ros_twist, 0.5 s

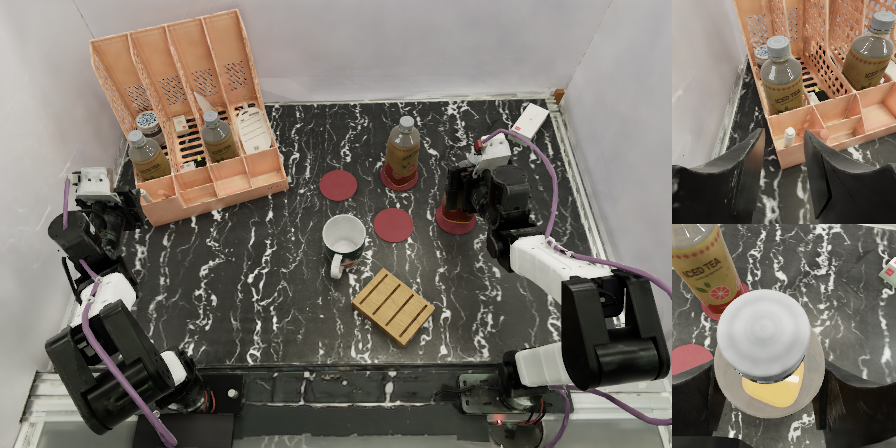R 397 -244 131, 92 16 -35, 17 -98 0, 68. L 348 435 190, 100 3 -7, 3 -100 -6, 34. Camera -178 -3 938, 51 3 -86, 0 -100 -3

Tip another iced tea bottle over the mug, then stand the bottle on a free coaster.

right_twist: {linear: {x: 0.009, y: 0.002, z: -0.008}, angular: {x: 0.01, y: -0.08, z: 0.00}}
right_gripper: {position: 0.027}
left_twist: {linear: {x: 0.000, y: 0.000, z: 0.000}, angular: {x: 0.00, y: 0.00, z: 0.00}}
left_gripper: {position: 0.034}
